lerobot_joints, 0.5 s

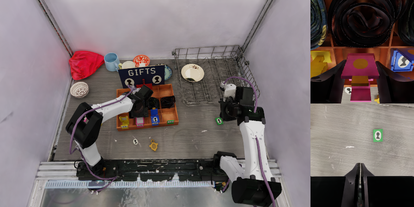R joints -9 54 56 -59 -10 -15, 214 -313 195, 56 9 -82, 18 -98 1, 0. L joints -40 102 66 -38 -14 -43, 280 100 55, 35 4 -94, 10 -99 0, 47. Camera -167 -5 978, 50 1 -87, -1 -100 -2
{"right_j1.pos": -8.6, "right_j2.pos": 53.9, "right_j3.pos": 56.5, "right_j4.pos": -59.3, "right_j5.pos": -9.6, "right_j6.pos": -15.1, "right_grip.pos": 0, "left_j1.pos": -40.2, "left_j2.pos": 101.8, "left_j3.pos": 65.9, "left_j4.pos": -38.5, "left_j5.pos": -14.0, "left_j6.pos": -42.7, "left_grip.pos": 55}

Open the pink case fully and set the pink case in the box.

{"right_j1.pos": -8.6, "right_j2.pos": 53.9, "right_j3.pos": 56.5, "right_j4.pos": -59.3, "right_j5.pos": -9.6, "right_j6.pos": -15.1, "right_grip.pos": 0, "left_j1.pos": -40.0, "left_j2.pos": 105.1, "left_j3.pos": 64.0, "left_j4.pos": -34.0, "left_j5.pos": -13.9, "left_j6.pos": -42.7, "left_grip.pos": 1}
